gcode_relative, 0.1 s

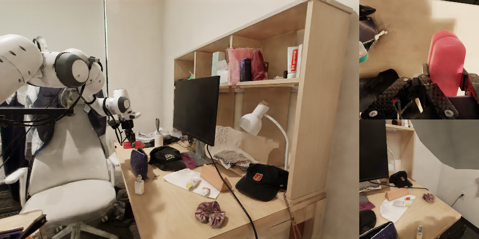R 572 545 103, 20 1 -98, 3 100 2, 40. Camera 225 -489 418, 55 82 -14, 83 -56 2

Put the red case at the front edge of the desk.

G91 G1 X-0.7 Y2.4 Z-15.3 A0.0 B-0.1 C0.4 S0.3
